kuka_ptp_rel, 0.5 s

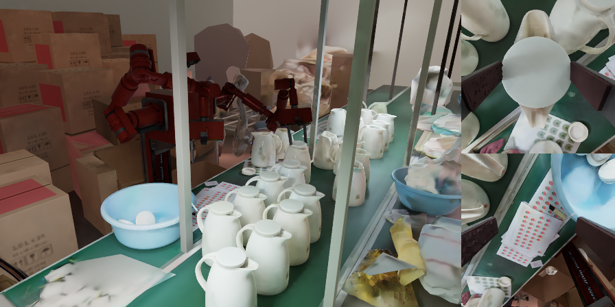R joints 39 82 -25 -91 130 75 124, 290 -191 279, 0 0 -100, -82 -57 0, 94. L joints -146 -72 121 -108 -53 119 -13, 491 318 255, 28 -23 -93, -64 -77 0, 77. Camera 1133 -1244 794, -53 78 -34, 83 56 0

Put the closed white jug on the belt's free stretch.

R: GRIP(93.9)
L: PTP_REL {A1 -0.51, A2 -5.81, A3 5.24, A4 4.77, A5 15.12, A6 0.98, A7 -22.73}
L: GRIP(35.5)
